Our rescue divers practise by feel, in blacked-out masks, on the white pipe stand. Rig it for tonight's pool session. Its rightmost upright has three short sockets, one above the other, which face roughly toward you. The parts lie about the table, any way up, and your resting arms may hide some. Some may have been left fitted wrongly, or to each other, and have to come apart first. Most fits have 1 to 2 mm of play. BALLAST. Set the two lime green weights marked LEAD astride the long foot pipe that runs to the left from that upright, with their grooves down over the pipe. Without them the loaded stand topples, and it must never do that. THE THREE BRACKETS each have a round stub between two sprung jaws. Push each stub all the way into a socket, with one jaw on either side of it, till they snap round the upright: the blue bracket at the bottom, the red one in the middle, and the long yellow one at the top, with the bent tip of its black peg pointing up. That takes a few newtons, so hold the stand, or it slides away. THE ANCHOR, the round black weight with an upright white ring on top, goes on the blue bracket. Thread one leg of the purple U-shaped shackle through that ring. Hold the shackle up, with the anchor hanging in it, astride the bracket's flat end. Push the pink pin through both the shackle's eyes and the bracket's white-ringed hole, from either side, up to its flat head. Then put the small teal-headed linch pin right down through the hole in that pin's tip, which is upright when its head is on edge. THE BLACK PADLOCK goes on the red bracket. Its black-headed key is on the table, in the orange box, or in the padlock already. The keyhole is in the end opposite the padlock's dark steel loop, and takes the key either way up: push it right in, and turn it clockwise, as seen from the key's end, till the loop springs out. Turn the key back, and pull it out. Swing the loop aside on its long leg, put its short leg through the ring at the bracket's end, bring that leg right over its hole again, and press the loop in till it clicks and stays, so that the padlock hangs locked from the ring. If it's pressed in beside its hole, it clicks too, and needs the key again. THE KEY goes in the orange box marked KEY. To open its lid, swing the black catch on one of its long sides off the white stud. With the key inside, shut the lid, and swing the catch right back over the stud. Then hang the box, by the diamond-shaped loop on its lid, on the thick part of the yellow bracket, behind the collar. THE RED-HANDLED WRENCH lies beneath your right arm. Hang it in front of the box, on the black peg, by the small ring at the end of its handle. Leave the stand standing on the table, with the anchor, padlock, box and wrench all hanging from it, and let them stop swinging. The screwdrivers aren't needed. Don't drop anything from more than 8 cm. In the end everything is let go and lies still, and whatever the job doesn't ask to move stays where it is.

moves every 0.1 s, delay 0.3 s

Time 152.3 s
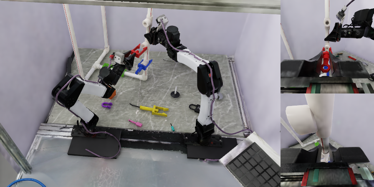C547 R511702551437495577577503564025 L492706519551451571583505444023

L499505498
L499503499
hold
hold
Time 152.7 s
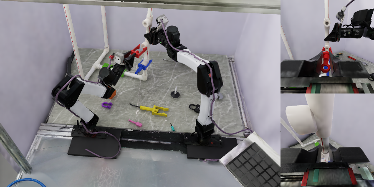C547 R511702551437495577577503564025 L492707519551451571583505444023

hold
hold
L504499505
L508498510499500499490
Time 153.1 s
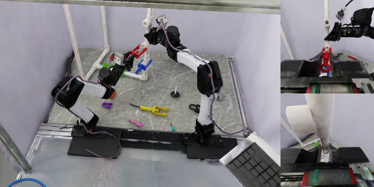C547 R511702551437495577577503564025 L492707518551451571583506444023

L511496515
L514493519
L514487520
L514485519501500497490
L513484520502500497490
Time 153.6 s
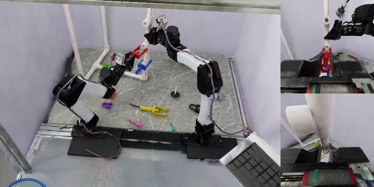C547 R511702551437495577577503564025 L493709521552453572583507445023

L513483519502500496490
L510483516502501496490
L508483512503501496490
L507482511503501495490
